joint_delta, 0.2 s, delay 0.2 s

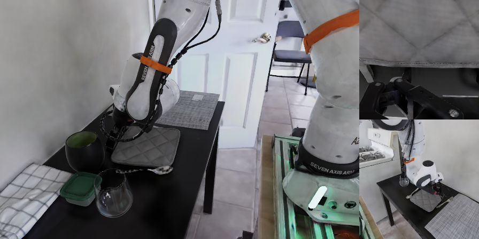R joints -23 38 14 -128 -6 188 -18, 618 -59 2, 40 8 -91, -17 99 1, 89. Camera 182 508 511, 27 -81 -52, -95 -31 -2

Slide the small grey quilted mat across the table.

R459490530458462527467501
